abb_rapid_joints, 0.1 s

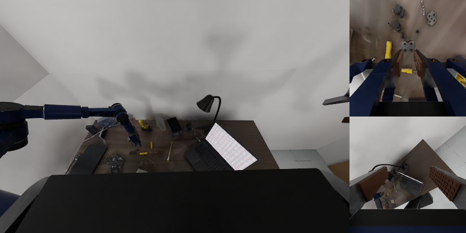R joints 95 -64 -152 -72 -145 -100, 254 -513 564, 54 12 -83, -54 -71 -45, 75. L joints 30 55 -76 100 -54 17, 395 298 73, 0 0 -100, 95 32 0, 21. Torso joints 238. Base. Camera 21 2 861, 62 2 -78, -2 -100 -4
T_ROB_R: MoveAbsJ [94.5,-63.9,-151.7,-71.6,-144.6,-99.8], vmax, fine, tool0;
T_ROB_R: g_MoveTo 75.4;
T_ROB_L: MoveAbsJ [29.8,55.0,-76.1,99.7,-53.6,17.2], vmax, fine, tool0;
T_ROB_L: g_MoveTo 20.8;
Set_torso [237.9];
Set_base [0.0,0.0,0.0];

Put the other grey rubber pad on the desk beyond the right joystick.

T_ROB_L: MoveAbsJ [30.8,60.0,-66.3,97.3,-52.1,23.3], vmax, fine, tool0;
T_ROB_L: g_MoveTo 18.2;
Set_base [-0.1,0.1,0.0];
